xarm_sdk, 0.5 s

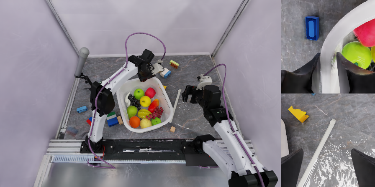R 276 -252 170, 86 14 -49, 9 -99 -12, 84. L 417 19 132, 33 -27 -90, -92 -31 -25, 25. Camera -112 15 853, 50 3 -87, 1 -100 -3
right.set_servo_cartesian([276.3, -252.1, 169.8, -166.1, -59.3, -6.7])
right.set_gripper_position(850)
left.set_servo_cartesian([416.6, 18.9, 131.9, -164.8, -20.7, -77.1])
left.set_gripper_position(257)

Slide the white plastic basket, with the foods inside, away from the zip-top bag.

right.set_servo_cartesian([276.4, -252.0, 169.9, -166.1, -59.4, -6.7])
left.set_servo_cartesian([456.4, 67.6, 140.6, -159.6, -19.4, -70.1])
left.set_gripper_position(0)
